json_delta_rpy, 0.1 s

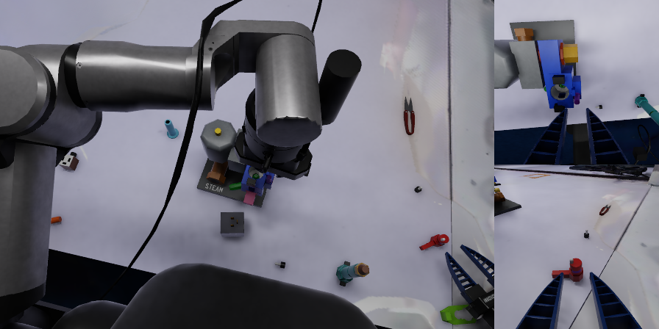R 306 -432 44, 76 55 -34, 58 -81 -1, 35. L 344 -12 200, 0 -1 -100, -8 -100 1, 25. Camera 127 -17 776, 36 8 -93, 22 -98 0

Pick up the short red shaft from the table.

{"right": {"grip": 0.35}, "left": {"grip": 0.25}}
